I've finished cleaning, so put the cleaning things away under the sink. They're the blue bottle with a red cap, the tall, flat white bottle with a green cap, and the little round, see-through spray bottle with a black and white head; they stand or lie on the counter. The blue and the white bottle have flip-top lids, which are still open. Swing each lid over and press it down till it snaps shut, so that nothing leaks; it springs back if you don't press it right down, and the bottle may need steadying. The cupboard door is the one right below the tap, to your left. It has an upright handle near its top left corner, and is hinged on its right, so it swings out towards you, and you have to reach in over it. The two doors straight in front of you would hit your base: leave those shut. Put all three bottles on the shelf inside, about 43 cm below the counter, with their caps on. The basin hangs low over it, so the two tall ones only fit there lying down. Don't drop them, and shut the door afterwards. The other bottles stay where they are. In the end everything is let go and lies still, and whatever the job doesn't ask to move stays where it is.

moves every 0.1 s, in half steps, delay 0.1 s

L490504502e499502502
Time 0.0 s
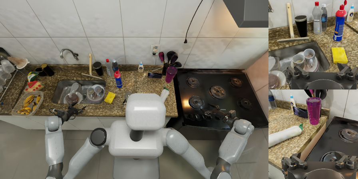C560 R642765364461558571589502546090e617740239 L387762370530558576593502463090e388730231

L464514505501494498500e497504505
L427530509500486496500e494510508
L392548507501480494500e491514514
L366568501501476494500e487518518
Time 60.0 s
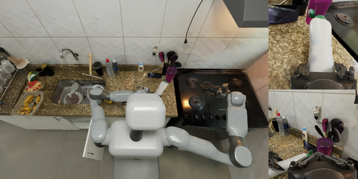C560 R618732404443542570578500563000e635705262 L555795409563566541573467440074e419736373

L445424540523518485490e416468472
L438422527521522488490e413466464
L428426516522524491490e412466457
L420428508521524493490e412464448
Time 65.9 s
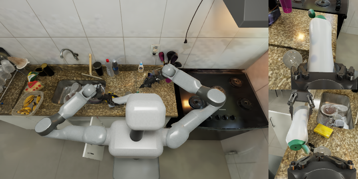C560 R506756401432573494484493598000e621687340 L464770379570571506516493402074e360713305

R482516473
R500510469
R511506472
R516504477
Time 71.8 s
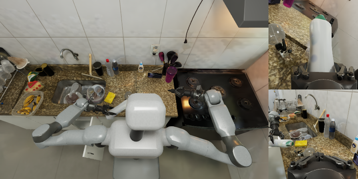C560 R561732384418542540544500590000e635705263 L454787358592540500524444420074e359710290

L346590387452430479490e513432433
L322582373461428494490e517418446
L308570355466432510490e521412461
L307548344472440522490e523412476
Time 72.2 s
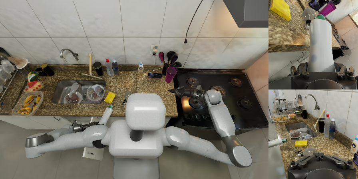C560 R561732384418542540544500590000e635705263 L422802336587532537546422458074e362697277

L320524343477450529490e523418489
L345504358481464531490e522430500
L384490386485476526490e518448504
L433488427490486515490e511468505
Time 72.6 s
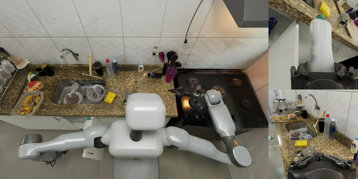C560 R561732384418542540544500590000e635705263 L387806309563553557571430487074e366682275

L477494464495496506490e505488503
L497498488
L501498494
L501496494
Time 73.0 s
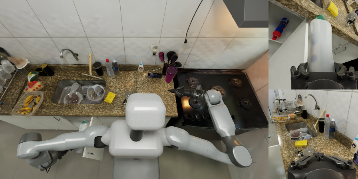C560 R561732384418542540544500590000e635705263 L382805303558558558575434492074e367678275

L501498494
L501498494
L502498496
L502498496
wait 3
L494510504e496508505
L479536516496500505490e489522514
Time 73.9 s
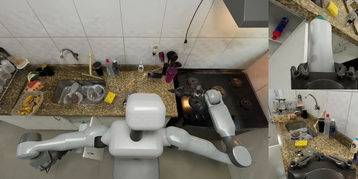C560 R561732384418542540544500590000e635705263 L382805302558558557574434492074e367679276

L454574535492500512490e478544527
L434606557491500518490e472564540
L422634578490500524490e469584550
L416654599492500530490e473600560
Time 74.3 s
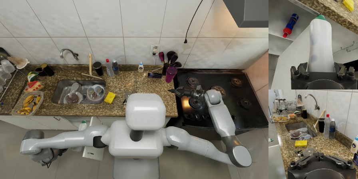C560 R561732384418542540544500590000e635705263 L372823310552567553580441497074e363690282

L415666619493498532490e478614567
L420672637494496535490e489626573
L429672650496492536490e503632575
L445664658499488535490e518636573
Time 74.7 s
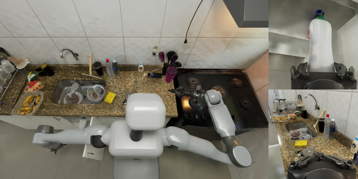C560 R561732384418542540544500590000e635705263 L357858334533580549592461502074e360713296

L461652657499488533490e531634573
L475634652502486532490e543628568
L485616635501482530490e551616560
L496600609498480526490e555602551
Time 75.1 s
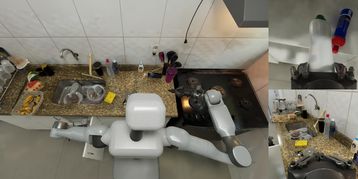C560 R561732384418542540544500590000e635705263 L351890364509586550598483511074e366740310

L503580590500482522490e555586542
L504560569500484518490e550568533
L502542546498486513490e540548524
L496520527500492509490e522526513
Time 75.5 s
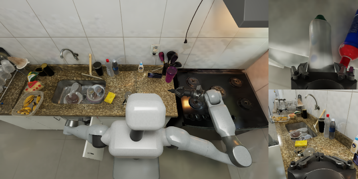C560 R561732384418542540544500590000e635705263 L355906380492587548597497523074e376757318

L491504514502496505490e509510504
L488498505
L490498506
L492496507
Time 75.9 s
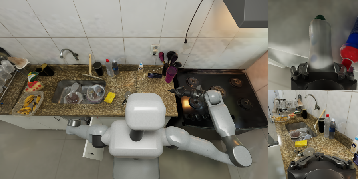C560 R561732384418542540544500590000e635705263 L355908381489587548597499525074e379760320

L495496506
L496498505
L496498505
L496498503
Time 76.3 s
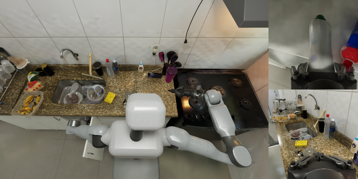C560 R561732384418542540544500590000e635705263 L354908382488587548597500525074e379760320

hold
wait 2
L500506504e507508504
L499520511e524526510
L497534516e544546515
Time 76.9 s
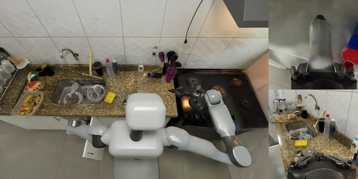C560 R561732384418542540544500590000e635705263 L354909383488586549597499526074e381762320

L494540513e555556516
L490532511e555550511
L486516506e535532506
L487506500e514512503
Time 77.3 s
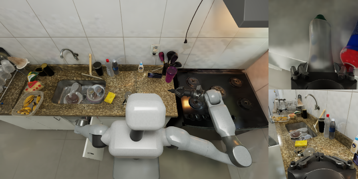C560 R561732384418542540544500590000e635705263 L355915387489587549597499525074e390771323

L492502494
L497502492
L498502495
L500502496
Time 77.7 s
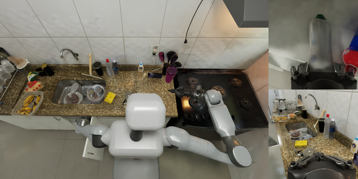C560 R561732384418542540544500590000e635705263 L354915387488586549597499526074e391772323

L500502496
L500502496
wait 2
L501502498500500500516
L501500498500500500516
L500500500500500500513
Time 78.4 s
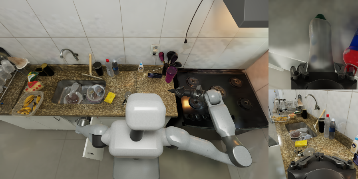C560 R561732384418542540544500590000e635705263 L354916387487587548597500526080e391772323

hold
hold
hold
hold
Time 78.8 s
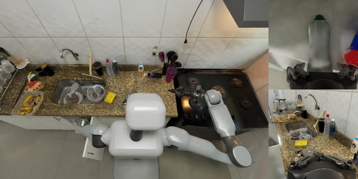C560 R561732384418542540544500590000e635705263 L353915387487587549597500525088e391772323

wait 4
L501500494e494496499
L503500479497502501500e480486495
L505498458494502499500e464470487
L509492440494502499500e451458483
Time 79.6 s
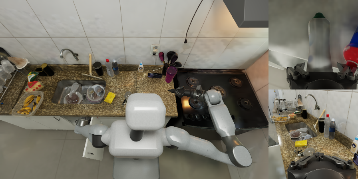C560 R561732384418542540544500590000e635705263 L354916384488587547597500525088e389770322

L519488425492502498500e444448477
L531484413491502496500e444444473
L535478415492500494500e449442473
L534476416491500496500e457446474
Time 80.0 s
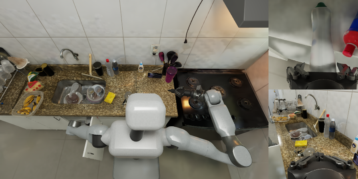C560 R561732384418542540544500590000e635705263 L356912369488589543597501525088e378760318

L532478431495500497500e468456480
L526486457e481474489
L516496481e492490494
L504498497
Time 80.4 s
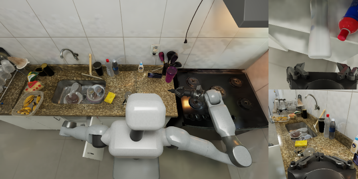C560 R561732384418542540544500590000e635705263 L360908358489591540597500525088e372753314

hold
L496498498
hold
hold
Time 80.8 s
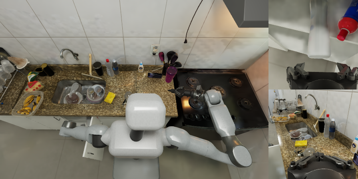C560 R561732384418542540544500590000e635705263 L361908358489591541597500525088e372752314

hold
hold
L499508502498498499460
L498518504498498499460
L499526506500500500460
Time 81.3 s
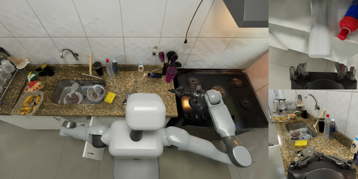C560 R561732384418542540544500590000e635705263 L360909358489591540597500526068e373753314

L498528504500500500460
L496526503500500500463
L492514516502502501477
L490504526502502501491
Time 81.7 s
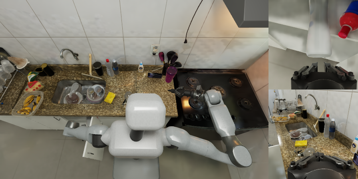C560 R561732384418542540544500590000e635705263 L361914358490591540597500525015e376758315

L489500532500504500500
L491500536
L490498535502504501500
L491498531
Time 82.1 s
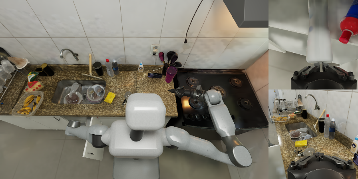C560 R561732384418542540544500590000e635705263 L359915363491591539597500523010e378760317

L490498535502504501500
L491498536502506501500
L490498535
L490498535502504501500
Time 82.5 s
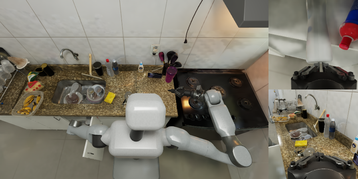C560 R561732384418542540544500590000e635705263 L358915369492591540598500520010e381762319

L491498536500506500500
L489496537
L487496536502504501500
L490498533
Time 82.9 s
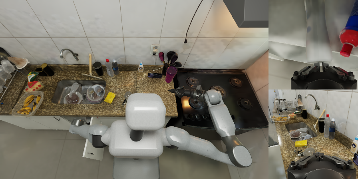C560 R561732384418542540544500590000e635705263 L356915375494592540599499517010e383765322

L490498531502504501500
L490496529
L490496526501504503500
L490496524
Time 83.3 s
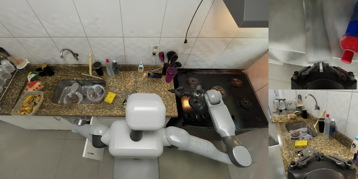C560 R561732384418542540544500590000e635705263 L355915379495591540599499514010e387767324

L493498523
L494498522502502501500
L495498520
L495498511
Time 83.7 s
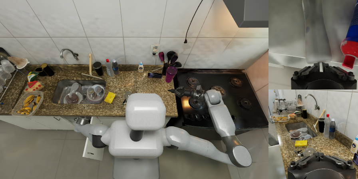C560 R561732384418542540544500590000e635705263 L354915383495591541599500513010e390770325

L496498505
L501490494500502500540
L503484484500502500540
L508482479501500498540
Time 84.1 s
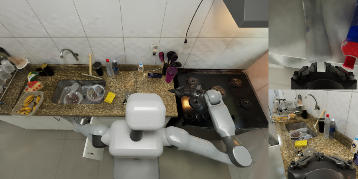C560 R561732384418542540544500590000e635705263 L353914383494591541599501512030e389768325

L518486482501500498530
L518494491501502498518
L512498499501502498508
L505500503
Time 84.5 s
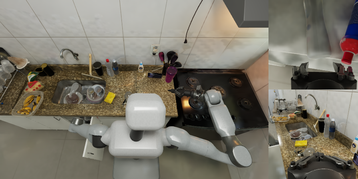C560 R561732384418542540544500590000e635705263 L354911379495591541599500512069e382762323

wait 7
L497498496e496496498
L493490488e487488494
L485480475500504500500e474474485
L478468463501506498500e463462475
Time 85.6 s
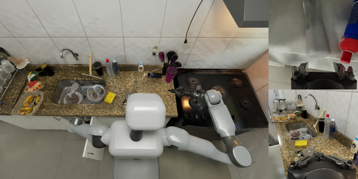C560 R561732384418542540544500590000e635705263 L354910378495591541599500511069e380760322

L479456456504506497500e454450466
L482446447504508497500e449438459
L490432444504508495500e448424452
L498418445507510495500e446412447
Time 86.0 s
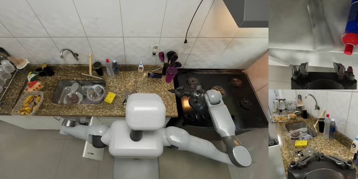C560 R561732384418542540544500590000e635705263 L348899369498590544600500505069e371749315

L508402448510512494500e450402442
L521388452512514493500e456392439
L534374461514514494500e466384437
L552362467517516493500e476378435
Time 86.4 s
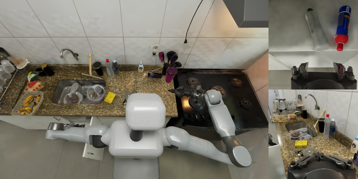C560 R561732384418542540544500590000e635705263 L348878359505586551600497495069e362728303

L567352477520518492500e489374437
L578346482520518492500e500374440
L588342487521518493500e512376439
L600344491521518493500e521380443
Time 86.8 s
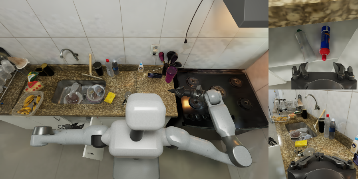C560 R561732384418542540544500590000e635705263 L359846354515577561598496481069e360702291

L608350493520520492500e531388450
L610356498520520492500e537396456
L608368497519518494500e542408460
L605384495518516495500e541420466
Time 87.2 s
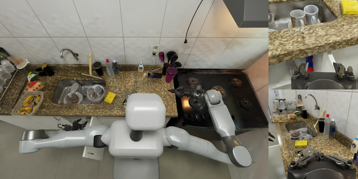C560 R561732384418542540544500590000e635705263 L379816353527567569594496467069e366680280

L595402497514514494500e539432475
L580422497512512495500e534446481
L559442498508510497500e527462486
L535468497503506499500e517476493
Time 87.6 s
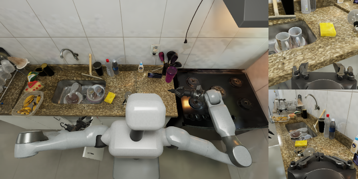C560 R561732384418542540544500590000e635705263 L396797352536559572590497457069e373667275

L515486501e506490496
L504496500
hold
hold
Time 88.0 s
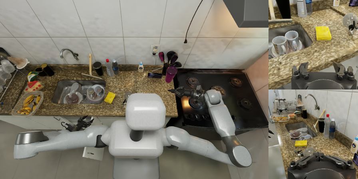C560 R561732384418542540544500590000e635705263 L399795352538558572589497455069e374665275

hold
L514508509e492510503
L550524535500502496500e475536515
L602540565499504488500e454570531
L648542583498506486500e443600544
L682530589500510487500e443618552
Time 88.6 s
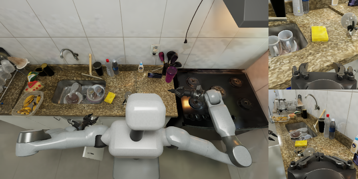C560 R561732384418542540544500590000e635705263 L411802361540558571589493455069e369675279

L699508586505512489500e451632559
L694484572507510490500e465632558
L671466556509510491500e481620553
L631458542510508494500e491594542
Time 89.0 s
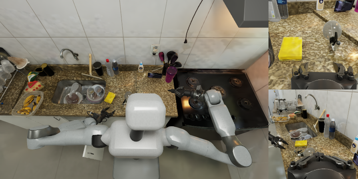C560 R561732384418542540544500590000e635705263 L449804377548554569585489449069e360699289

L577468524508504497500e498558526
L531482509e499522511
L506496501
hold
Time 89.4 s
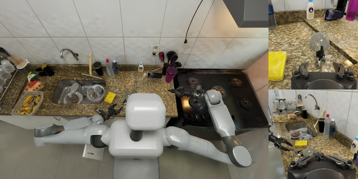C560 R561732384418542540544500590000e635705263 L462799381551550570584490446069e359711295

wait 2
L505508509e501514507
L515526529500500504500e503552526
L529544554503498508500e509592549
L545550573506498510500e521616566
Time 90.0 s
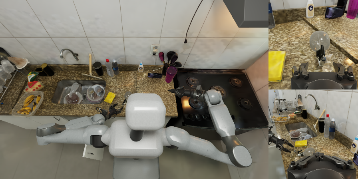C560 R561732384418542540544500590000e635705263 L465802385550551570584492446069e360718298

L554550575505498512500e532618571
L552540567506498510500e537598565
L535520546505498507500e528562543
L511510519e512524517
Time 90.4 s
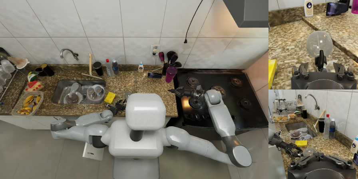C560 R561732384418542540544500590000e635705263 L475811398545552573585500447069e365738310

L502502505
hold
hold
hold
L499500502500500500460
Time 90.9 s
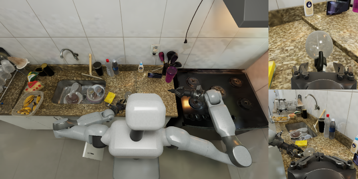C560 R561732384418542540544500590000e635705263 L476812399544552573585501447069e366741312

L499500502500500500460
L499500502500500500460
L500500500500500500461
L500500500500500500468
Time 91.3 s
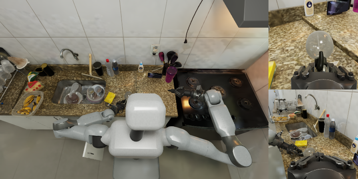C560 R561732384418542540544500590000e635705263 L476812399544552573585501448033e366741312

L500500500500500500468
L500500500500500500468
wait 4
L495496502503502499490e497494496
L479486507508504502490e488476488
L455470514515508505490e479452474
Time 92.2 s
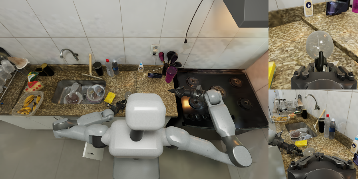C560 R561732384418542540544500590000e635705263 L475811400545551573584502446033e366739311

L439452515522516509490e473428460
L423442507529524514490e471408446
L414438489530530521490e474392434
L408442466528538529490e482378422
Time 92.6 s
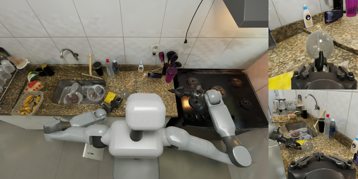C560 R561732384418542540544500590000e635705263 L462802401553542574575519436033e361723302

L405450438523546536490e496372413
L394470411515550543490e511370405
L383488385507552550490e526370401
L369502363498550555490e542378400
